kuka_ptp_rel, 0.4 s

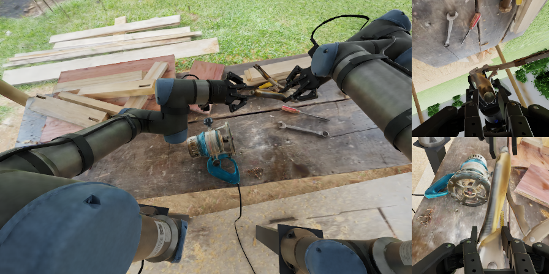R joints -84 -103 -96 -83 134 -113, 516 -198 247, -23 67 -70, 93 37 5, 33. L joints -92 -97 -128 -2 32 -117, 489 -70 290, 34 -86 -39, 91 21 36, 27. Camera 86 -8 784, 40 14 -91, 13 -99 -9

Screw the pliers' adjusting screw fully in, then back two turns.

R: GRIP(0.0)
L: PTP_REL {A1 -0.04, A2 -0.10, A3 -0.14, A4 0.71, A5 0.07, A6 -0.76}
L: GRIP(0.0)
